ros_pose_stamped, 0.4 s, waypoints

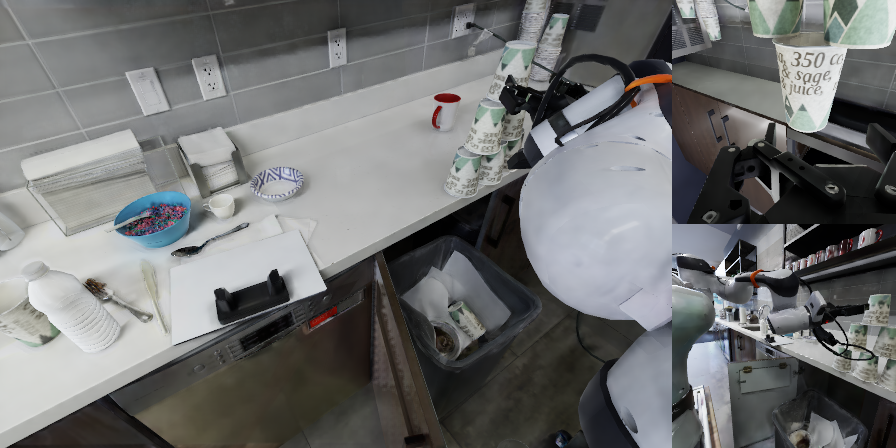R 572 -200 299, 83 -51 22, 51 86 2, 88. Camera 173 502 538, 66 -36 -66, -52 -85 -6
pose: {position: {x: 0.5720, y: -0.1998, z: 0.2988}, orientation: {x: 0.176, y: 0.599, z: -0.201, w: 0.755}}
gripper: {position: 0.0881}

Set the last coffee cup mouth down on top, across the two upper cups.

pose: {position: {x: 0.5555, y: -0.1927, z: 0.3101}, orientation: {x: 0.180, y: 0.598, z: -0.202, w: 0.755}}
gripper: {position: 0.0882}
